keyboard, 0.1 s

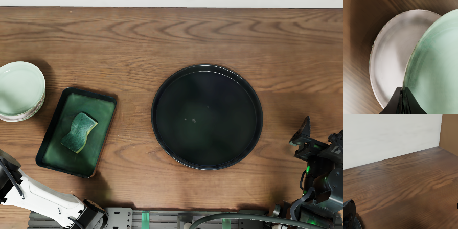R 373 675 195, 36 16 92, 93 5 -37, 96. L -562 806 304, -3 84 54, 70 -37 61, 3. Camera 899, -1 95 32, 100 1 0

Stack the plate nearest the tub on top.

L> f6 x3
